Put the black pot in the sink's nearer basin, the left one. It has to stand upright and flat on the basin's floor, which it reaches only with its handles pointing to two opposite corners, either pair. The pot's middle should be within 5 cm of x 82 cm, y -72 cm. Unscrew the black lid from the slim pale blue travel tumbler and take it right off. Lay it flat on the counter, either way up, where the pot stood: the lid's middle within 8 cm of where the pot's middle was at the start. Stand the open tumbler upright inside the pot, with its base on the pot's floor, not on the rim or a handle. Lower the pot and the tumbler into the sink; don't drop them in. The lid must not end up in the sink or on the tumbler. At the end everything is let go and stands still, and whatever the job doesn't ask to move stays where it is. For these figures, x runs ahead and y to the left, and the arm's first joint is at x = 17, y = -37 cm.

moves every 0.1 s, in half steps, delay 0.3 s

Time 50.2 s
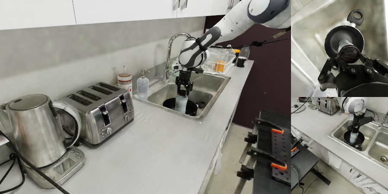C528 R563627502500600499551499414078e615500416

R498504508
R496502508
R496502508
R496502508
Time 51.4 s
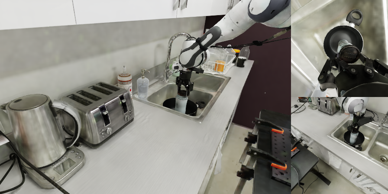C528 R564627502500600499551499414078e615499416

hold
hold
hold
hold
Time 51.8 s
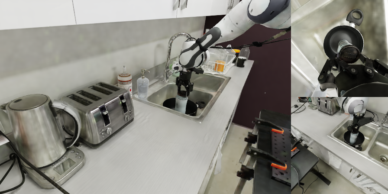C528 R564628502500600499551499414078e615500416

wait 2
R492494474
R486490452
R480484422
R480476400
R484468388
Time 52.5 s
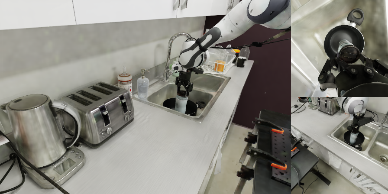C528 R562629501499600500551500414078e614499415

R496466406
R502464406500504496490
R504464404500504496490
R504466394500504496490
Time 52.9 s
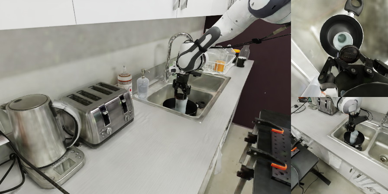C528 R555628490498600500552501415078e612494413

R506468408500504496490
R504468406500504496490
R504468404500504496490
R502468398500506496490
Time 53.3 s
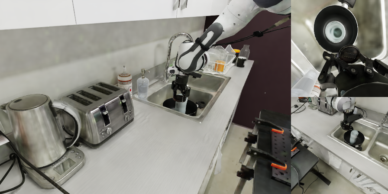C528 R552626478498600500553501415078e610486410

R506470414500504496490
R504468412500504496490
R504468408502504496490
R502470400502506496490
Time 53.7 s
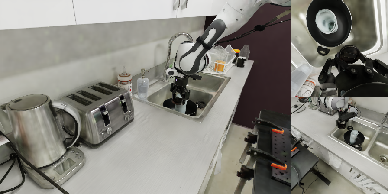C528 R549625466498600499552500415078e608480406

R506472416502506496490
R506472414502504494490
R506472416502504496490
R504472408502504496490
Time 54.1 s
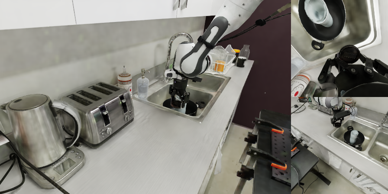C528 R545623454498600499552500415078e606475402

R508474426502504496490
R508474422502506496490
R506474420504506496490
R504476410504506496490
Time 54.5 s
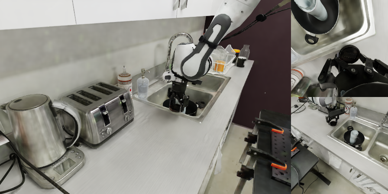C528 R541622442498600498553499415078e603471397

R508478426504504496490
R506480424504504496490
R506482424504504496490
R504484416504506496490
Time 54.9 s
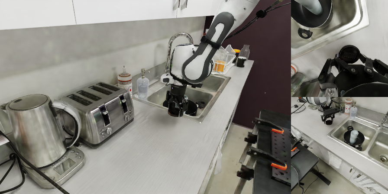C528 R538621430498600498552499415078e600468393

R508484432504506496490
R506490430504506496490
R504496430504504496490
R502502422504504498490
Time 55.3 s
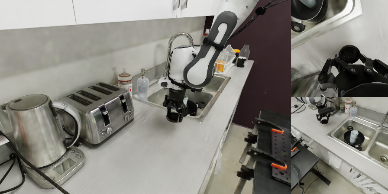C528 R535622418499600498553499415077e597466388

R506502438
R508512446502506498490
R510522460502506498490
R510528468504506498490
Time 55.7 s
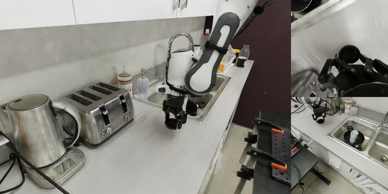C528 R532623408499600498553499415077e593466384

R510532472504504498490
R508530476
R508522484
R510518494
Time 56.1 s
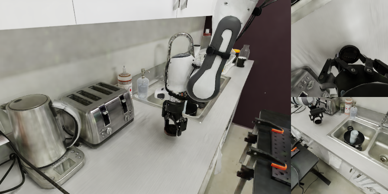C528 R531626401499600498552499415077e590467381

R510516504502506498490
R508518508502506498490
R508520508502506498490
R506522506
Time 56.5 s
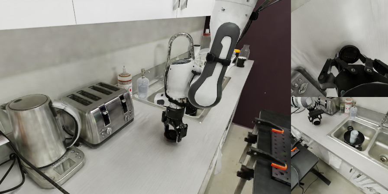C528 R531630397500600498553499415077e587469380

R506520506
R506514506
R506508508
R506502510
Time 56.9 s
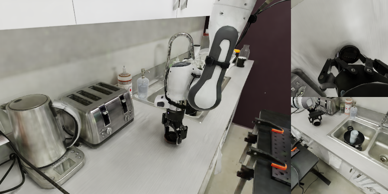C528 R531633396500600498552498415077e585471380

R506500510
R506498508
R504498504
hold
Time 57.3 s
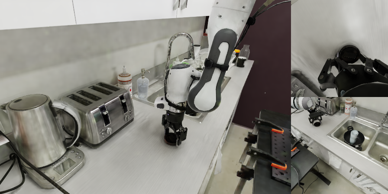C528 R531634397500600498552499414077e585473380

hold
hold
R502498500500500500514
R502498500500500500511
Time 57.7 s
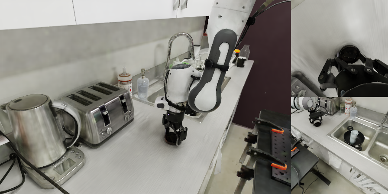C528 R531634397500600499550499414077e584473380

R502498500500500500511
R502498498500498500505
hold
hold
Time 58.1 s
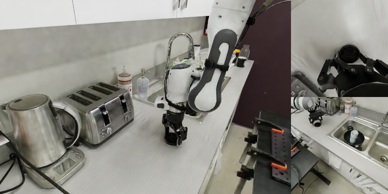C528 R531634398500600499550499414088e584473380

hold
hold
hold
hold
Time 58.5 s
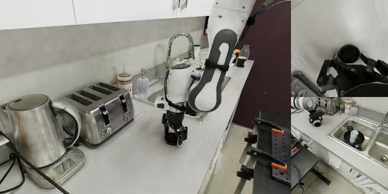C528 R531634397500600499551499414088e585471379

hold
R502476500
R502456500
R502418500
R504386498
R508384496
R512392496
R516428494
R518462492
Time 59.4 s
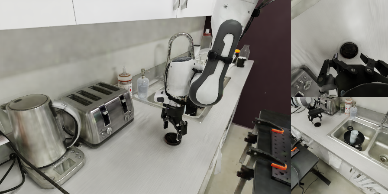C528 R530625398499600501551501414088e588466378

R516486492494500496500
R512498492494500496500
R508500494494500498500
R504500496494500498500
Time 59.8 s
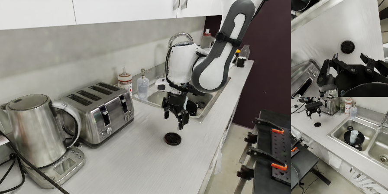C528 R530614398499600502551502414088e595458375

R502498498
hold
hold
hold
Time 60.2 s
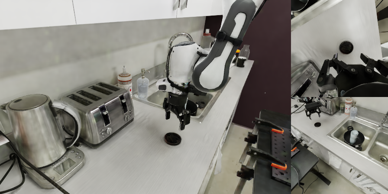C528 R532614397500600500551500414088e595457375

R496498500
hold
hold
hold
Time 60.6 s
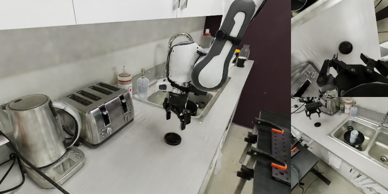C528 R532613397500600499551499414088e596457375

hold
hold
hold
hold
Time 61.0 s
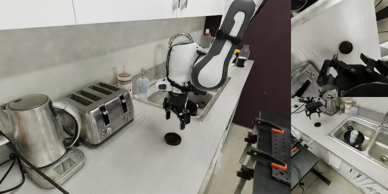C528 R532613397500600499551499414088e596457375

hold
hold
hold
hold
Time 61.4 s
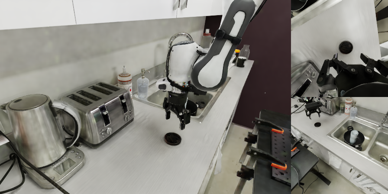C528 R531613397500600499551499414088e596457375

hold
hold
hold
hold
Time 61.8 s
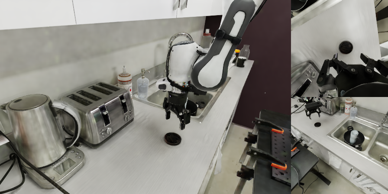C528 R531613397500600499551499414088e596457375

done
